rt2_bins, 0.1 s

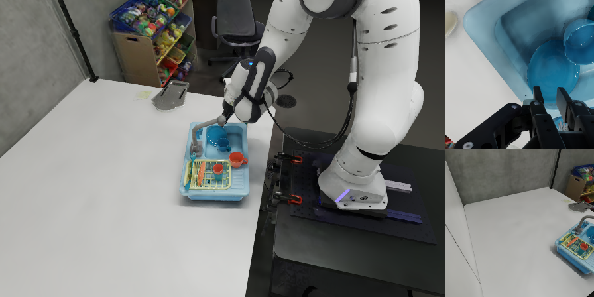R 474 -237 146, 29 -12 -95, 32 95 -2, 23. Camera 300 543 908, 14 -63 -76, -98 -22 0

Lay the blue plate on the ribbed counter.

0 126 128 126 129 125 121 189
